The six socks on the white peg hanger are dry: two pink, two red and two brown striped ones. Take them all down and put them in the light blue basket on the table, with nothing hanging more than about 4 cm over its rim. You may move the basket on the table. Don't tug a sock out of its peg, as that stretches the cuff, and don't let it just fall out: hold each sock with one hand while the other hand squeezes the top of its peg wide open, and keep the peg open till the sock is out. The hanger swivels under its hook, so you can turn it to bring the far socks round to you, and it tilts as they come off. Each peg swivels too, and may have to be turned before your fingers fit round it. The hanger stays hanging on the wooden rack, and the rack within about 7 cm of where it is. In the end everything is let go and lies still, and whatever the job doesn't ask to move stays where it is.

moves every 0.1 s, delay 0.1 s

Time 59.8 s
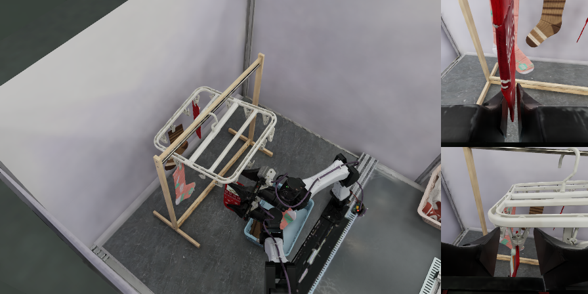C556 R509778409416479550552494585055 L512831407412484545545498589011

hold
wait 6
R501499501500501500460
R501499501500501500460
R501499501500501500460
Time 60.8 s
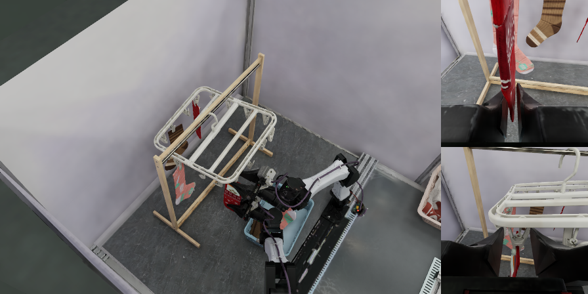C556 R509778409416479550552494585032 L512831407412484545546498589011

R501500500500500500479
R501500500500500500481
R501500500500500500482
R501501500500500500482
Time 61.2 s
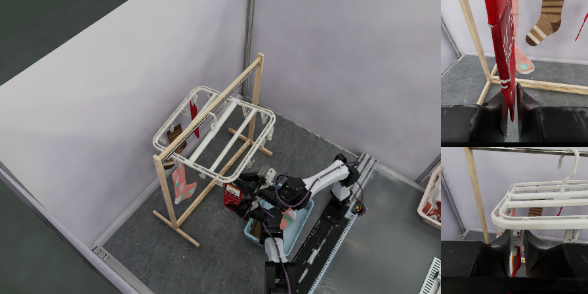C556 R509778409416479550552494585019 L512831407412484545546498589011

hold
hold
hold
hold
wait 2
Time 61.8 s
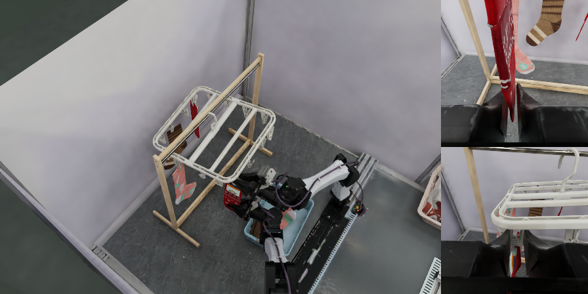C556 R509778409416479550552494585019 L512831407412484545546498589011

hold
hold
hold
hold
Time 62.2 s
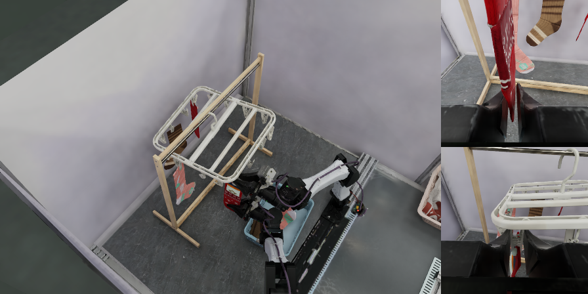C556 R509778409416479550552495585019 L512831407412484545546498589011

hold
hold
hold
hold
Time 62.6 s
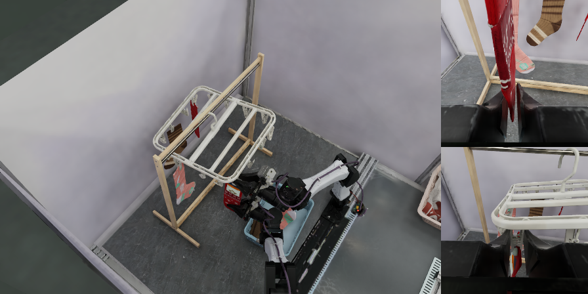C556 R509778409416478550552495585019 L512831407412484545546498589011

hold
hold
hold
hold
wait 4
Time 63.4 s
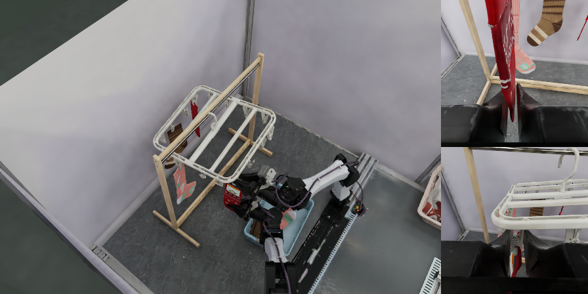C556 R509778409416478550552495585019 L512831407412484545546498589011

hold
hold
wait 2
R500494499
R501488498
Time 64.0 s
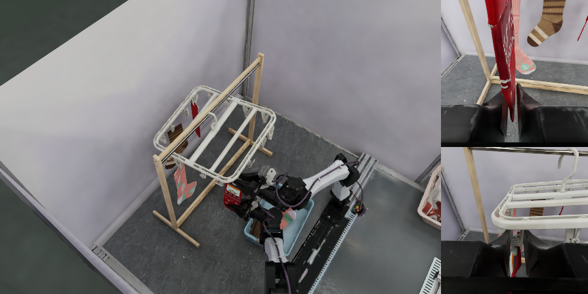C556 R509778409416478550552495585019 L512831408412484545546498589011

R505482499 L502501500499500500490
R508476501499498501490 L504501499
R518479507499492501490 L517507495494502499490
R527482512499487501490 L530513491489503498490
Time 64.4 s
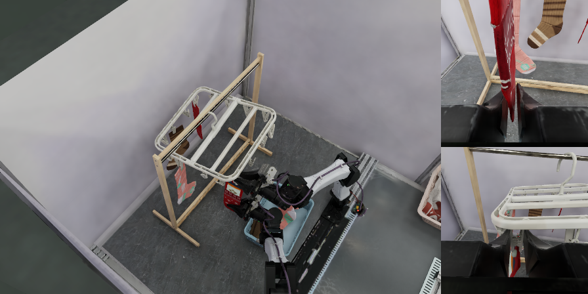C556 R510776410416480550552492585019 L512831408412484545546499589011

R534484518498482503490 L540519488485503497490
R533487520497480503490 L540520483483502497490
R526495517497479502490 L536523481483500497490
R520504515498477500490 L535521484481500498490
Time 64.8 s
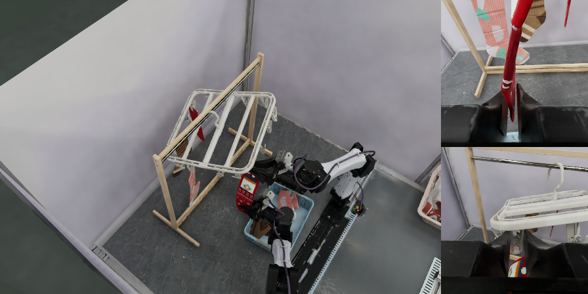C556 R522770417410478538540494591019 L526835409417493555555509583011

R517511515499475499490 L536517487480501498490
R511512510499478498490 L529512488482500499491
R512508512499476498490 L525519490482500500491
R513506512498474499490 L522529492480500501490
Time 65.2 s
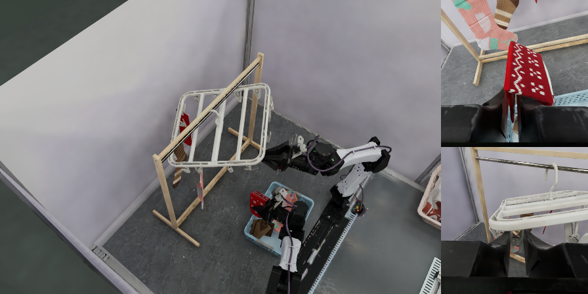C556 R531770426405478522524494597019 L539838410421505562561519577010

R508509508499476498490 L516530493482499502490
R508509509498476498504 L513536495484499503490
R506507506498474498500 L510540496487500503490
R505509506498473497500 L509540499490501502490
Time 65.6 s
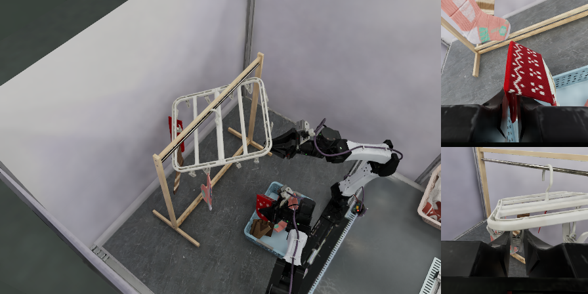C556 R537769435403477506508494600019 L545847411423516562563532571010

R507507514498472497514 L513541505489502503490
R508506516498469498500 L514539508489503503490
R506506509498472498500 L512530508491502504490
R505504508498470499492 L513522512489504506490
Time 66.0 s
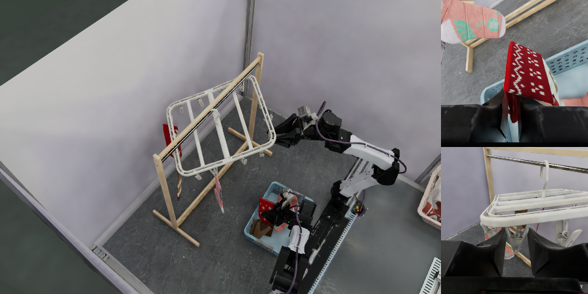C556 R541771446403479492492496600034 L549860413425523562565542563010

R503501510499468500490 L515515516487505509490
R502500507499473501491 L511508514488504509490
R501499515500478501495 L512512513484505512490
R501497512500479501500 L511513512480506514490
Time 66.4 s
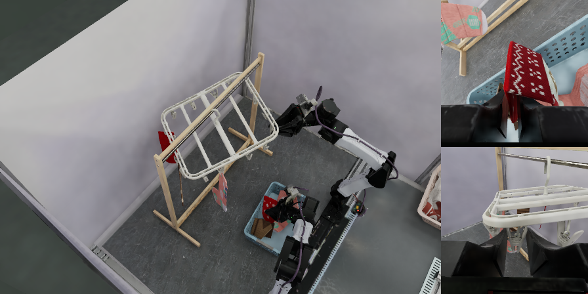C556 R544772453406480473473499596029 L554866420428527563567550555010

R502496517501482502500 L513517514477508516490
R501495524501487502500 L513521513475509517490
R500492520501491502506 L509519507477508516508
R500489516502493503500 L506515505480507514500
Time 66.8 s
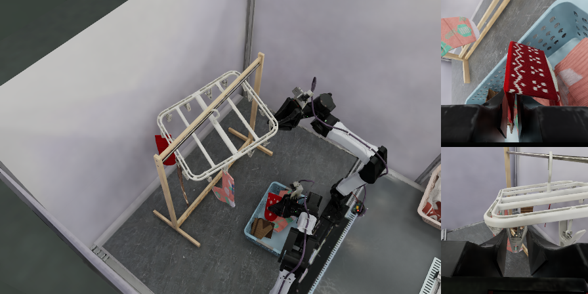C556 R544774459410480461460501591029 L559872427430533563565565539011

R500487514503495503500 L503509500485505511515
R500489515503496503500 L502505496490503509514
R499492513502497502508 L504497492494501507525
R498494511 L507490489496500506515
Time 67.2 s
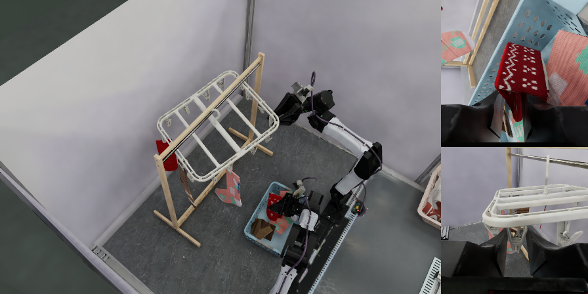C556 R545772463412479457456499590029 L561876428431536562563573527026

R497495507 L514481484498500505510
R497494505 L518475479499499504500
R497494505 L516465478505497503500
R497495506 L511454480510494502500
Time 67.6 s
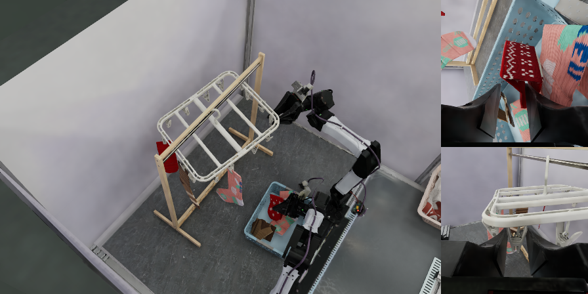C556 R545772463413479455455499589029 L567873426432538563563574522038

R496495506 L497447484518491501506
R496496506 L486439489525489500506
R496499505 L472440491531489499540
R497501503 L463445492533490499540
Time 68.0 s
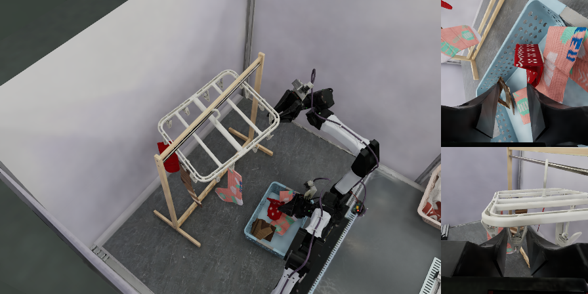C556 R545771464414479455454497589029 L570864423431535564565568533049

R499501502 L455457491533491499532
L451462496534491498507
L452463499535491498500
L455461500536491497500
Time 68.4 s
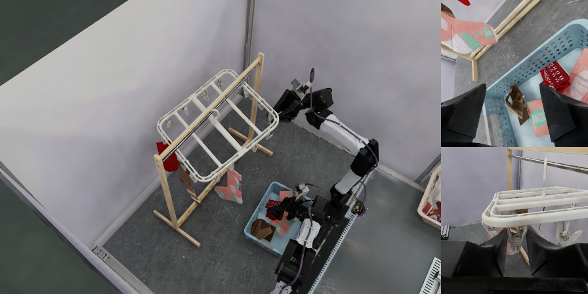C556 R544771465413479455454498589029 L559856419430522568566555552085

L456459500537491496500
L455459497537491494500
L467465496529493496500
L471467495527494495500
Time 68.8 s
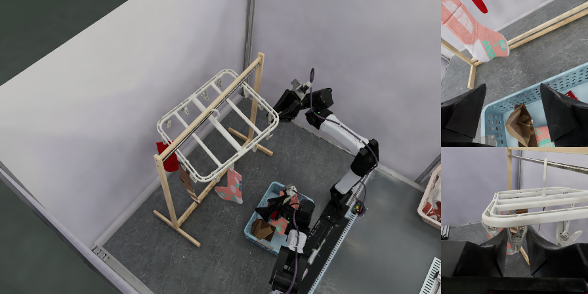C556 R544771465413479455454498589029 L546850418426505567564535568086

L475471495524496495500
L473477492522497495500
L477481491517497497500
L482483492515498497500
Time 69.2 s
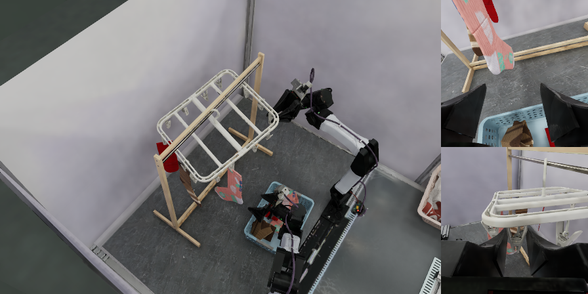C556 R544771465413479455454498589029 L538845418423494563562518577086

L486485493513499498500
L484488492511498498500
L484489491510498498500
L486490491509498498500
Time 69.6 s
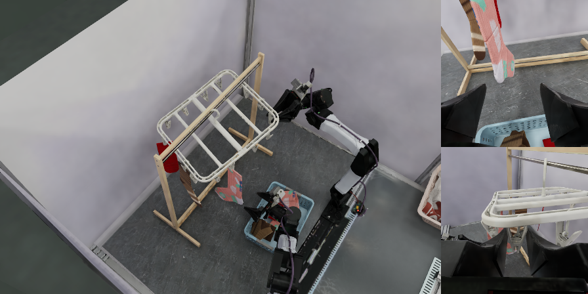C556 R544771465413479455454498589029 L535842417422489562561508579086

L487490491509499498500
L487491491509499498500
L487492491509499499500
L491493492507499499500
